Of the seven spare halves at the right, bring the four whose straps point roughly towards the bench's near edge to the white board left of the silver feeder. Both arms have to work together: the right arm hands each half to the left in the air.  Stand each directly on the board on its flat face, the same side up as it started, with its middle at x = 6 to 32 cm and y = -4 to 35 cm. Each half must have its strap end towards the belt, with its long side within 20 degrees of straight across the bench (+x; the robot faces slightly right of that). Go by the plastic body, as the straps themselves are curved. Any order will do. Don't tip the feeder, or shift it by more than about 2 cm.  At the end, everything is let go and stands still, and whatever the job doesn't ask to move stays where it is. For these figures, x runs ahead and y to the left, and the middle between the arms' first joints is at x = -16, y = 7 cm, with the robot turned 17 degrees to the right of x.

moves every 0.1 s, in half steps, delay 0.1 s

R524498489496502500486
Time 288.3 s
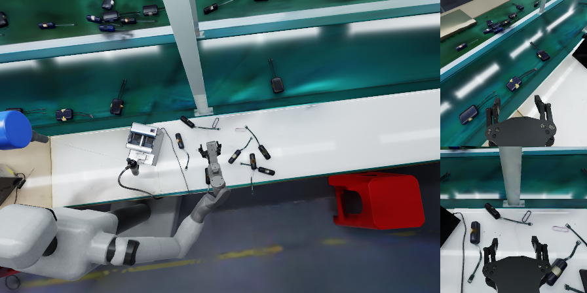C581 R485819303482560578598502521072e454798187 L269786316542559568584503445072e249788204

R549494478491506500486
R590498460485510496490
R612504451481512496500e564444481
R627518441479516496500e566436482
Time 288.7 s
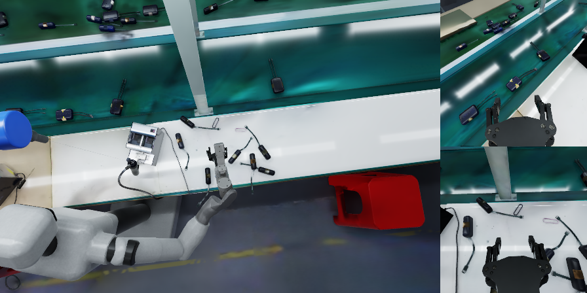C581 R496818298486565574599502517059e459794186 L269786316542559568584503445072e249788204

R634534436476516495500
R629548436479514496500
R627548441481512496500
R613554448483510497500e541448523
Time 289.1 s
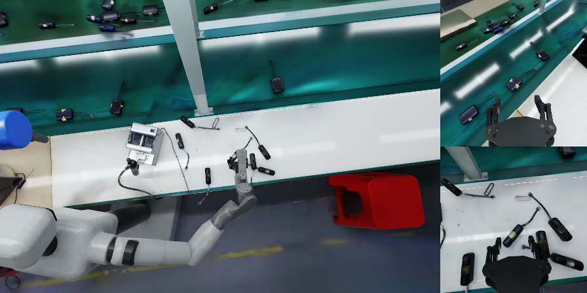C581 R522826285495576565600501506058e470783185 L269786316542559568584503445072e249788204

R601552455487510499500e536452532
R574544465488508499500
R549530478495506498500
R525512491
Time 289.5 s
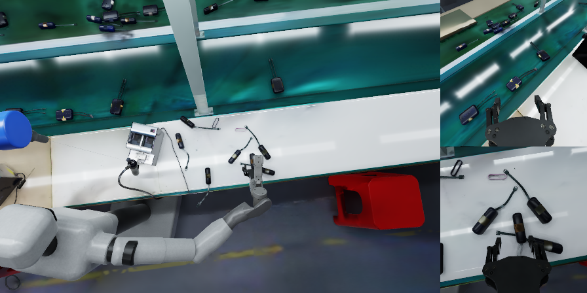C581 R539836277499582558600500501058e476775191 L269786316542559568584503445072e249788204

R510502498
R505496502
R504498500
hold
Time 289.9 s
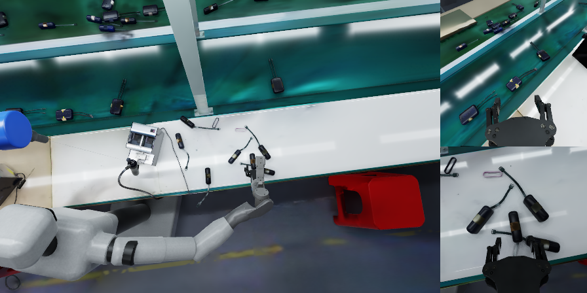C581 R541837276500582558600500500058e477775193 L269786316542559568584503445072e249788204

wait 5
R501514508
R504528518
R500546529
R499556533501502502500
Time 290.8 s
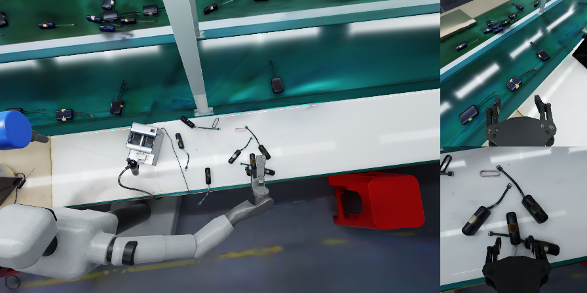C581 R543841278501582557600499500058e477775196 L269786316542559568584503445072e249788204

R496550530
R495538524
R496522515501500502460
R495512509501500502460
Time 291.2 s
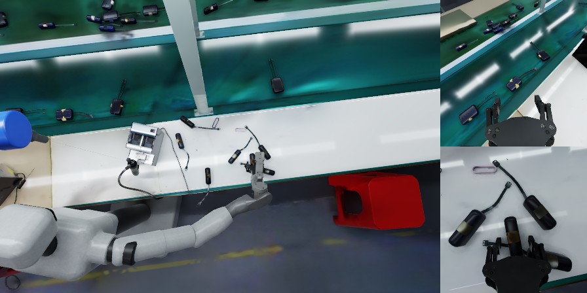C581 R543850283501582557600499499052e476776205 L269786316542559568584503445072e249788204

R498504505501500502460
R499504503501500502472
R497502503501500502473
R495502502500500500473
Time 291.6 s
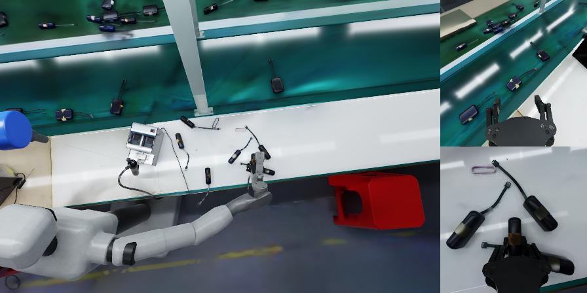C581 R543851283501582558600500499028e476775207 L269786316542559568584503445072e249788204

R495502502
R496502500
hold
hold
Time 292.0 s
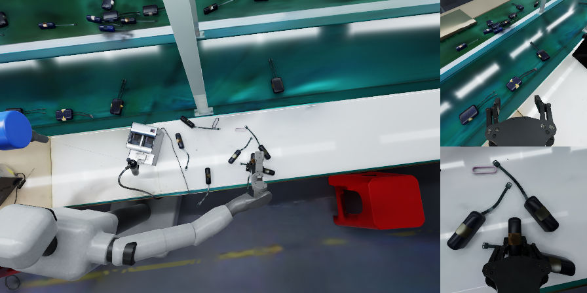C581 R543851284501582558600500499028e475775207 L269786316542559568584503445072e249788204

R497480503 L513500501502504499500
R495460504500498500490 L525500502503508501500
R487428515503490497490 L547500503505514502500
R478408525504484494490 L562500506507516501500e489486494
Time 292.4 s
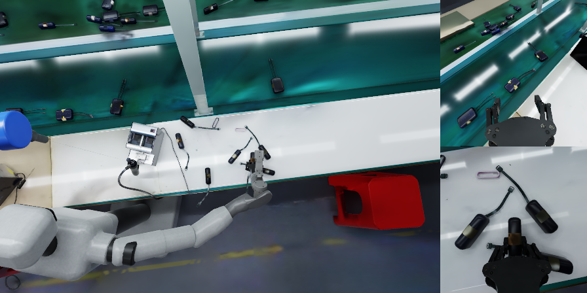C581 R541845285499582558600500501028e476775204 L273787316545559567582504442072e249788205

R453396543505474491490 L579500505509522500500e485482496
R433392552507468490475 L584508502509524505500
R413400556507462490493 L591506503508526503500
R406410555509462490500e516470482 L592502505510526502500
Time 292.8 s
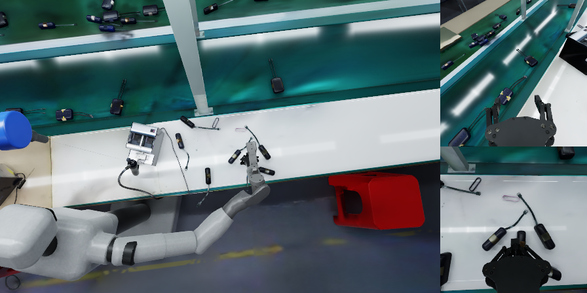C581 R530825294492579561598495520000e478773199 L288787317554555564572509431072e248787205

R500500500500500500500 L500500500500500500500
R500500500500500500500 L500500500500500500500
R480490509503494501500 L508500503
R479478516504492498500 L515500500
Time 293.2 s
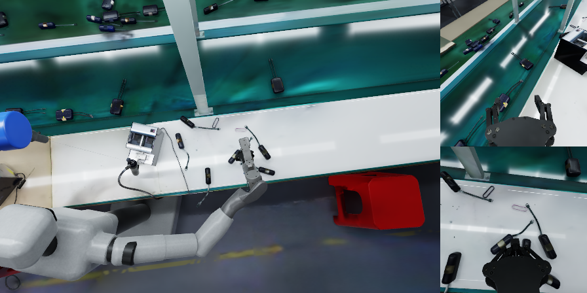C581 R524819298488578562596493528000e479770197 L294787318557554562568511427072e247787207

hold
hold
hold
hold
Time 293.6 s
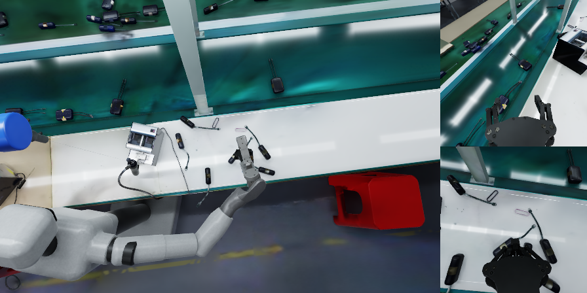C581 R522817299487577562595493529000e479770197 L295787318558554561567511427072e247787207

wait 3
R507502486503504501540
R516504473506508504540
R534520448507516506540
R545530434508520508530e495504443
R549554419509522509517e487512442
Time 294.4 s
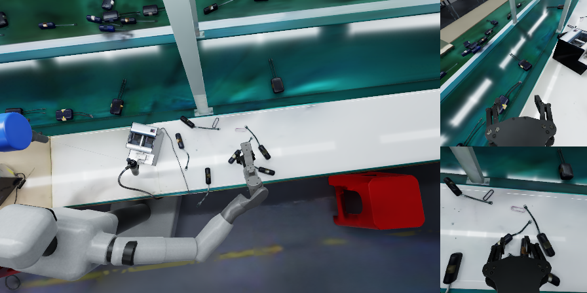C581 R527818293489573567597494522046e478772191 L295787318558554561567511427072e247787207

R556568409508524508507
R545576423508520508500
R533574442508516508500
R520556467504510505500
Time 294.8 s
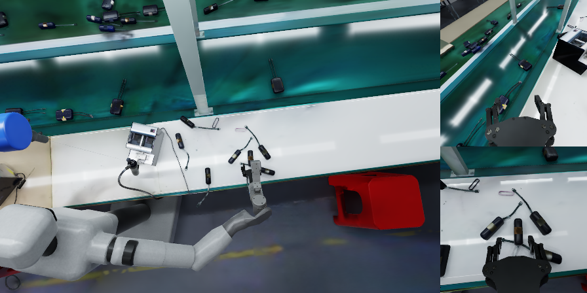C581 R536828279495569573600498509057e475775183 L295787318558554561567511427072e247787207

R510546483502506504500
R505522496
R502510499
hold
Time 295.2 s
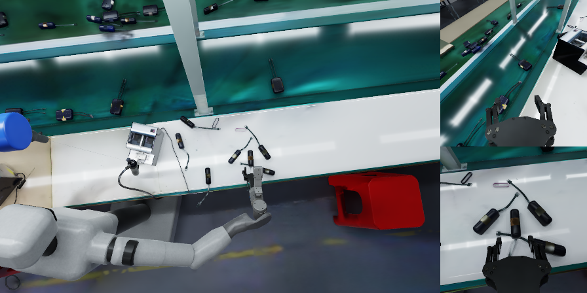C581 R539837275497567574600500504057e474778184 L295787318558554561567511427072e247787207

hold
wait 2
R499506518500508500500
R496512535500516500500
R493534543500512500500
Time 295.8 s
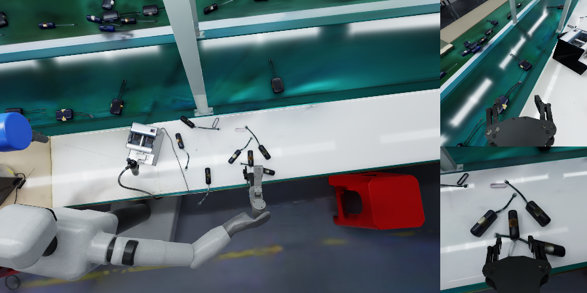C581 R539838277500567574600500500057e473779185 L295787318558554561567511427072e247787207

R495556544500508500500
R498554534
R496542526
R502524514501500502460
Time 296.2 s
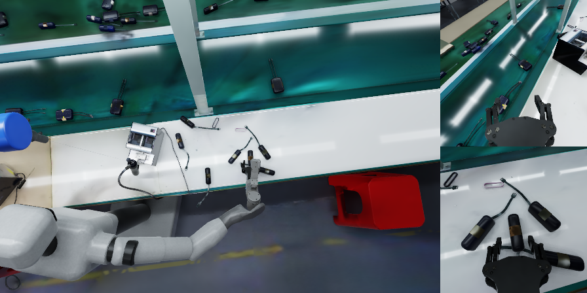C581 R538848284504567574600499495057e471783191 L295787318558554561567511427072e247787207

R500512509501500502460
R500502504500500500460
R500502500500500500473
R500502500500500500474
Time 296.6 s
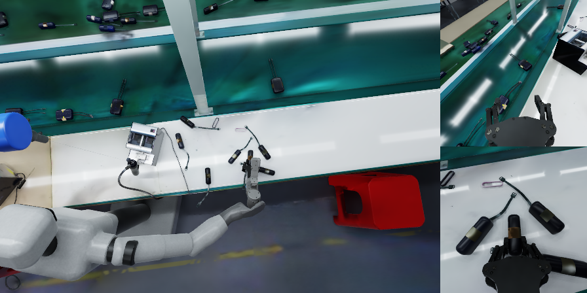C581 R539850286504567574600500495027e471783195 L295787318558554561567511427072e247787207

R500500500500500500474
R496482502 L512500501500502500500
R495462504500498500490 L521500502503506501500
R489430514503490497490 L536502502504510500500
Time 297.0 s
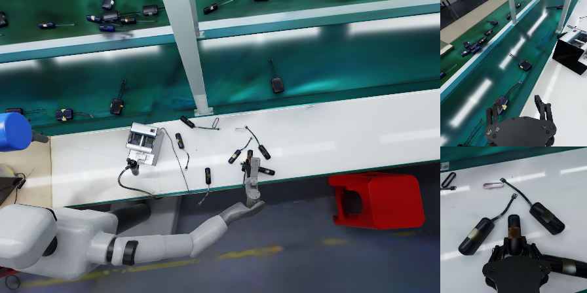C581 R538849286504567574600500495027e471783194 L295787318558554561567512426072e247787207

R479408522505484496490 L547502503504514500500
R455396537506474493490 L560502502505516502500
R438392547507468490490 L565500504508518503500
R421398555509464490490 L571500501507520501500
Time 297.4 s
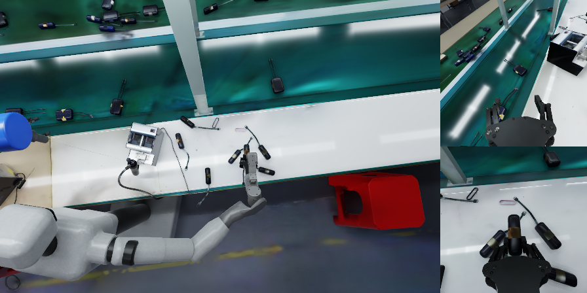C581 R531830292495565576600497509027e474779190 L306787319564552557559516421072e247787211

R411406555509462490490 L571500503507520501500
R399420554509460490490 L570502504507520501500
R393422554510458489490 L568502505507520501500
R385434551509458490490 L568502505507518501500
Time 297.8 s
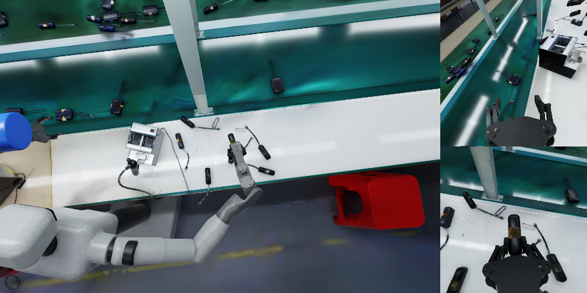C581 R512813303478561576593489536027e476776190 L320787319571549550547521414072e246786218

R380438551509460490490e515474515 L567502503507518501500
R376446546509460490490e514474518 L569502502507520501500e500490544
R375456540508460488490 L568502505508520503500e502490549
R368462539509460490490 L568502505508518503478
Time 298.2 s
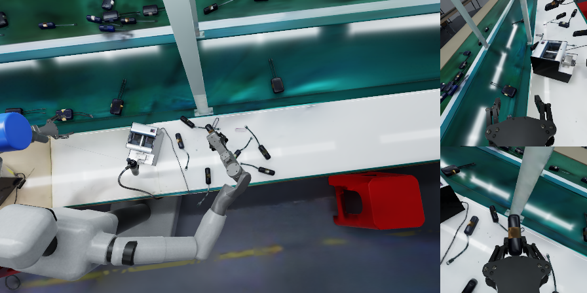C581 R487802312461559570578480559027e478772194 L334787320577547543534526410072e247785227

R366462538509462491490 L568500505507518501478
R362468535509462491490e502492539 L570500504507520501485
R361472533509462491490e502490543 L570500504507520501500
R365480525509464490490 L570500504507520501500
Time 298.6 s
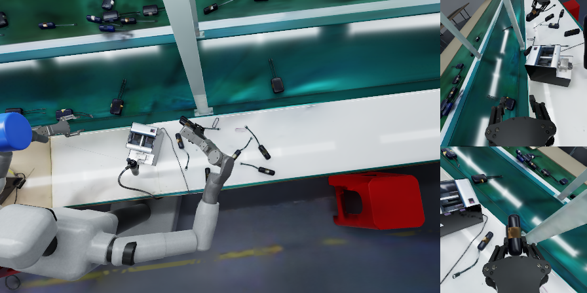C581 R460796319447559561558472577027e478772202 L347788321581547535521531408051e250785237

R362480524509464491490 L570500504507520501500
R356486520508464494490 L570500504507520501500
R355486518508464494490e483500560 L571500501506520499500
R356492511508464492490e484494557 L569500502506520499500
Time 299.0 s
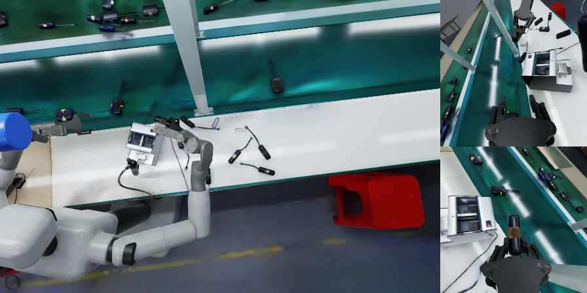C581 R432794323437559550536465587027e475774213 L361788322585546525508537407050e257787247

R361496507509466491490 L570500504507518501500
R374500501508472494490 L561500504507516501500
R389502497507476495490 L555500500505516502500
R424502496505482496490e490488531 L538502503503510501500
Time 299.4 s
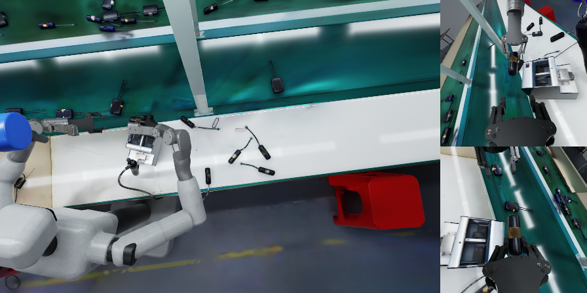C581 R408795324431560539516460590027e470775223 L373788322587545518498541409050e265787255

R446500496502488499490e501482522 L527500501502508499500
R479500498 L513502501
R496498500 L506500499
hold
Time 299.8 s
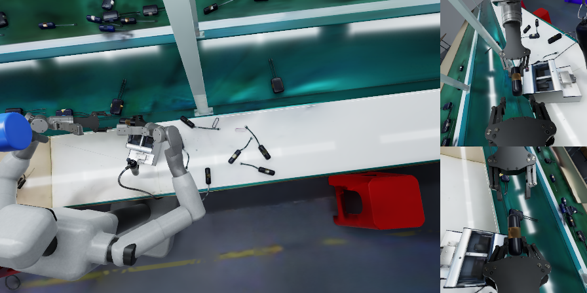C581 R396795324428561534507458591027e469773228 L378788323588545514492542410050e269787259

hold
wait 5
L512508503
L526516504
L542524506
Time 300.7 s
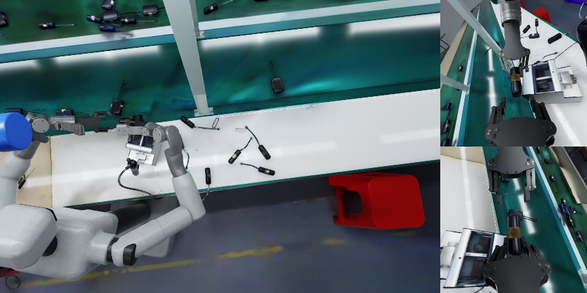C581 R396795324428561534507458591027e469773228 L380789323588545513492542410050e270788260

L552528508
L546522506
L536516506
L520510506500498500460
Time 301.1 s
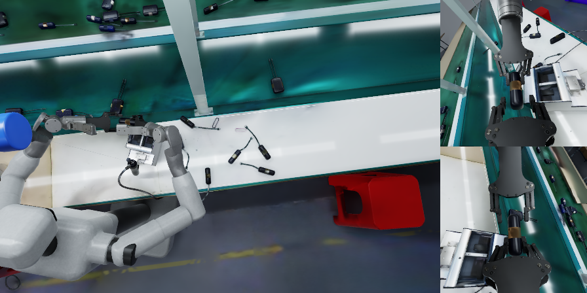C581 R396795324428561534507458591027e469773228 L389794324588545513492542410050e276789262

L510506502500498500460
L503502501500500500462
L503500501500500500473
L500500500500500500473
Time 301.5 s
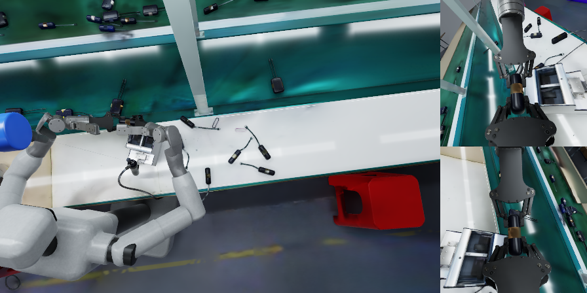C581 R396795324428561534507458591027e469773228 L391795325588545514492542410027e278790262

L500500500500500500473
hold
R500500500502500499524
R500500500502500499524
R518496496498506501520 L482502504499494498490
R540492496496512502505e526478475 L464502507497486497490
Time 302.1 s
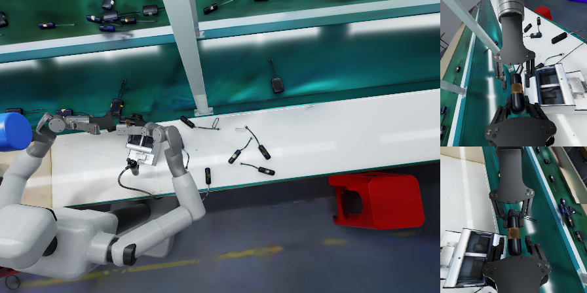C581 R397794324428561535508458590047e470772226 L391795325588545514493542410027e277790261

R571490484495522504500e543470444 L437510515493474494490
R594492471493530505500 L420514516492466492490
R616504451490538507500 L408532515490456491490
R625512436487544510500 L406540511489450490490
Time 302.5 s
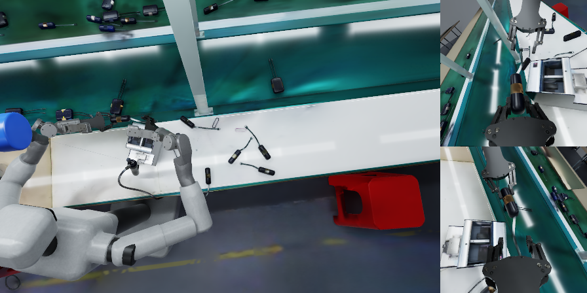C581 R412791320432559545526462589049e477766214 L378797328585542530513538408027e270794252

R626524424486546508500 L413550501487450490490
R623534417485546506500 L420550496489452490490
R606544414485538505500 L429554488489452490490
R568542437487524499500 L461536487490472493490e515526430
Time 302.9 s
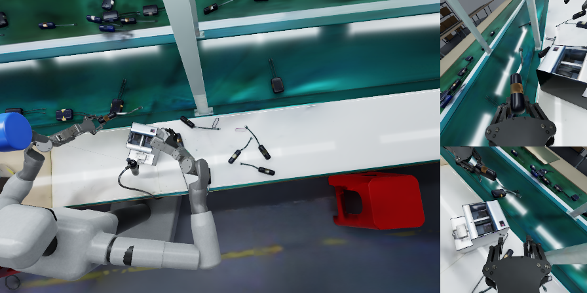C581 R434792309443556560555471578049e485749190 L362804330575540553544530415027e265799234

R572548431485528500500e472338491 L465536485490472493490e524526430
R587546415486538508500 L450542485491456491490
R610560397484544507500 L445560470486450489490
R597560393486544508500 L451562458486452489490
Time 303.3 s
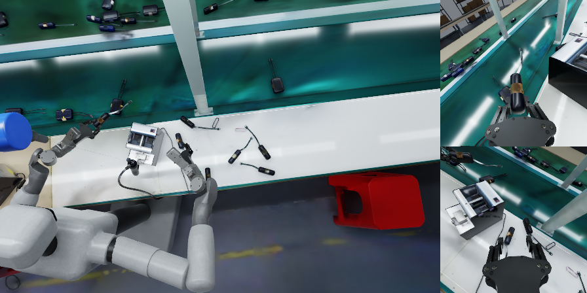C581 R453800293458559569576481562049e480713184 L351814327557540572570521432027e271806215

R591560394486544508500 L454562455486450489490
R582566394487542510500e486488473 L460566445486450489490
R577572393487542510500e495504474 L467566436488450488490
R565576401490540511500 L473572424488452488490
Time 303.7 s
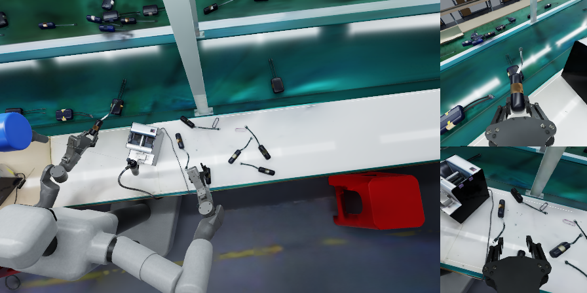C581 R470811274474563574591490540049e476704180 L342825320534543584590512457027e282808195

R561586401491538509500 L478576416485452487490
R543590415491530509500 L485576417486460489490
R527588429492522506500 L494570422490468491490e512472453
R514568459495512504500 L497556444492480497490e479486483
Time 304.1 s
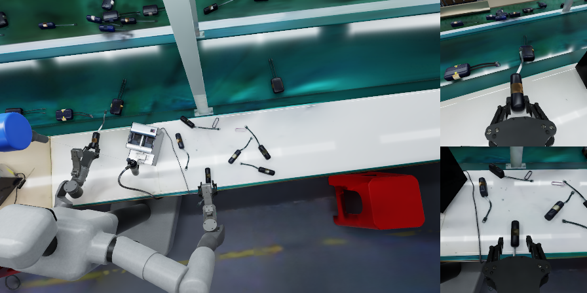C581 R483829255491566575599498513050e478710180 L336840304506547588600501492027e297801175

R505554476497506503500 L503542463496494500490
R500526491 L502520484
R498510495 L499510492e490500502
Le489502505
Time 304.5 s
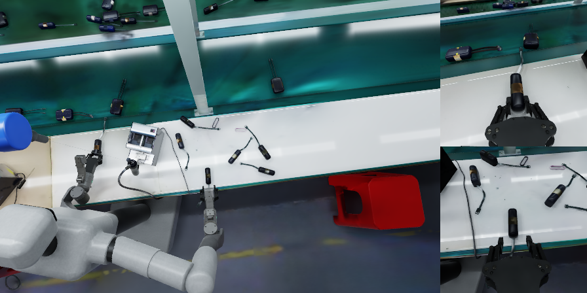C581 R484837251493567574600500509050e481716181 L336847297501550587600500498027e295800172

hold
hold
hold
R497516508 L500508500
R495530518 L500518500
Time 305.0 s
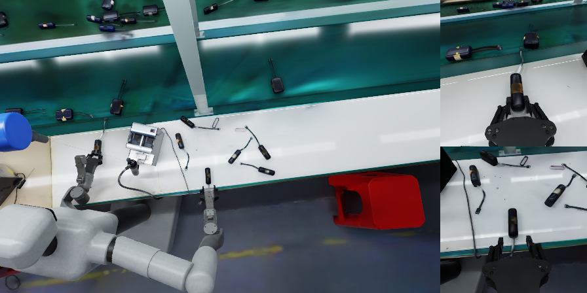C581 R484838251493567574600500509050e482717181 L336847297501550587600500498027e293800173

R492544532 L500520500e476508519
R494552540500502500500 L498514501e469510523
R494544540 L501504502501502502516
R495534533 L503500501500500500516
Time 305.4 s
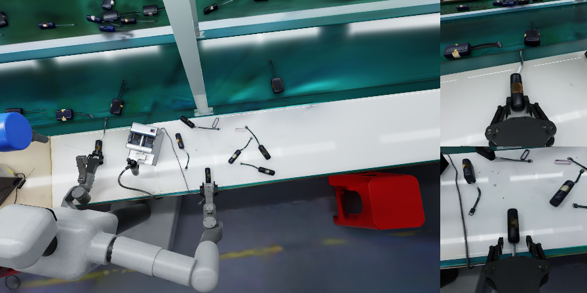C581 R483847256494567574600500508050e484726182 L336850297501550587600500499028e290801176

R500520520500500500460 L500500500500500500514
R499510512500500500460 Le480504513
R501502506502500499463 Le480504513
R500500504500500500474
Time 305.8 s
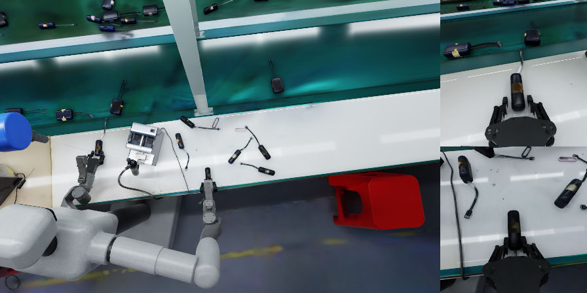C581 R483850260494567574600500508027e485731183 L336850297501550587600500499042e289801177

R499500503500500500474
R498500501500500500474
hold
hold
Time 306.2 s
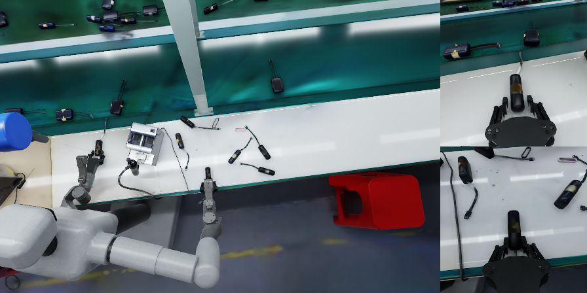C581 R483850260494567574600500508027e485731183 L336850297501550587600500498042e288802177

hold
R497480503 L501482506
R496460506500498500490 L501466513501504502500
R493428523503490497490 L508440534505516502500
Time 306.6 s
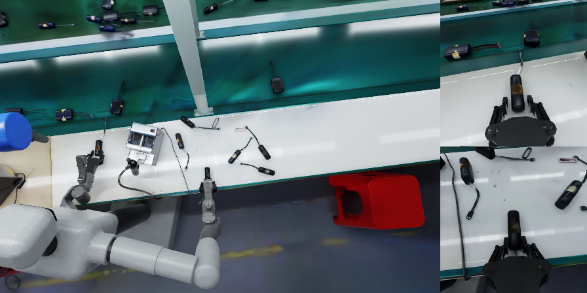C581 R482848260494567574600500508027e484729182 L336848298502550587600501498042e287802179

R485408540505484496490 L514426551506526504500
R471390563508476494490 L517414569510538509500
R458384578509470491490 L524412579515546509500
R446388590511464491490 L525418576516548511500
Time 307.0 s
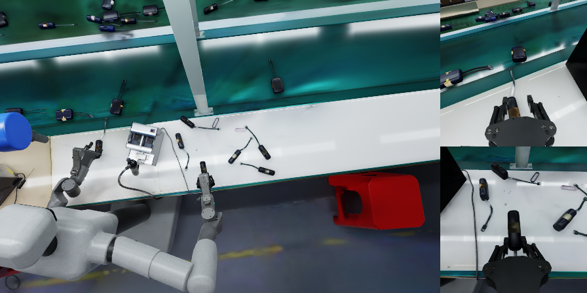C581 R477831268486566574598497522027e482718180 L341835308520547586597504475042e279804188

R439396595511462491490 L526424567516548512500
R429408597513460490490 L528428558516550512500
R421412598515458489490 L528432553515550513500
R410422597513456490490 L528436549515548513508
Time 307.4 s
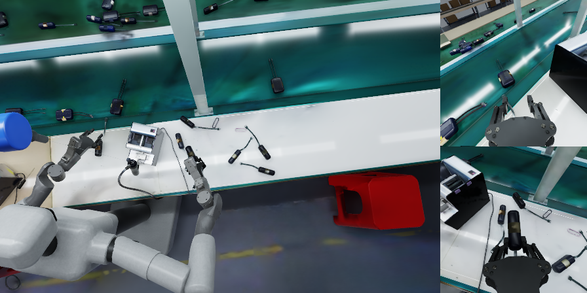C581 R464812286469563572587488548027e481718179 L348821319548541577580514442042e265802208

R408428598515454489490 L532436543514548511508
R398436596516454491490 L537436534514548511505
R395442593516454493490 L539438529514548511500
R384448589516452493490 L544438520514550511500
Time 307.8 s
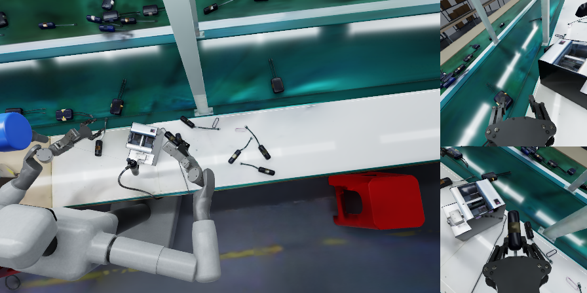C581 R444801303452561562564476573027e485737187 L356809326570540559553526419049e257795229

R379452587516454493490 L545438517514550511500
R368460578516452493490 L552438508514548511500
R364470569515450494490 L557438501514548511500
R377484548513456494490e449548617 L560444491513544510500
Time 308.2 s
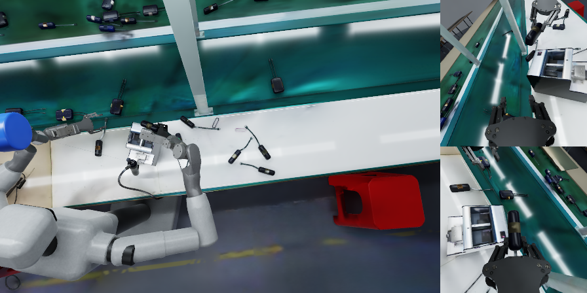C581 R423796317438561550537466587027e482762206 L365799327583542537523535409049e256788245

R394492532510462493490e453530591 L558452487510536507500
R423500514507474495490 L548468485506526504500e539494544
R446502506505482498490 L537480486506518504500
R477502502504492498490 L520490491503508501500
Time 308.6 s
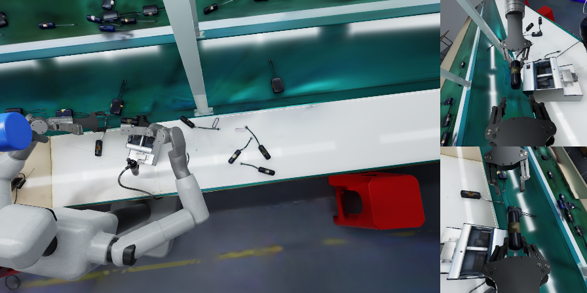C581 R400795324429561535510459591027e473769225 L377789323588545516495542409049e264784259

R494500501 L507496497
L500500500
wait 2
L512508501
L521516504
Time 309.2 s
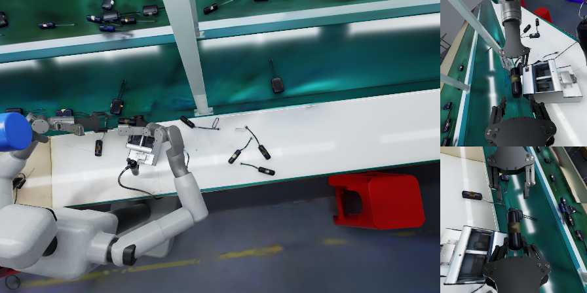C581 R398795324428561534507458590027e472769227 L379789323588545514493543410049e266784260

L537522505
L544524507
L541520504
L532516503
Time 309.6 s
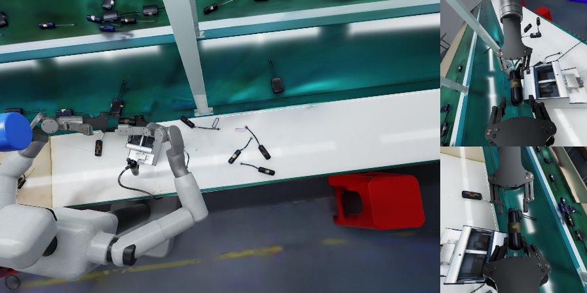C581 R398795324428561534507458590027e472769227 L386793324588545514493543410049e271786262

L519508503500500500460
L510504502500500500460
L503500503500500500463
L502500499500500500473
